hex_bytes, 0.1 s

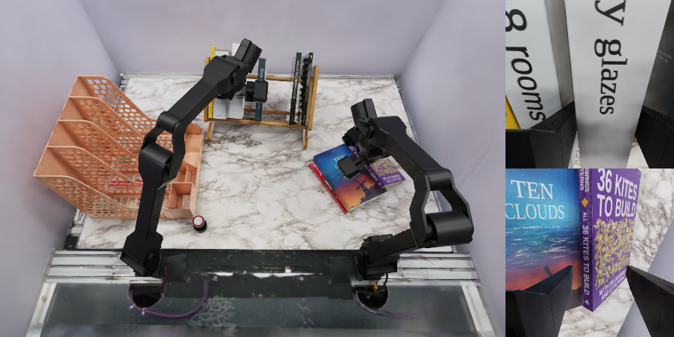R 362 741 456, 37 90 23, 82 -43 38, 50. L -47 670 660, -2 81 58, 100 6 -6, 39. Camera 853, 1 87 50, 100 -1 0

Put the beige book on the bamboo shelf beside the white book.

8008008008008008006878078027F08008008006ED
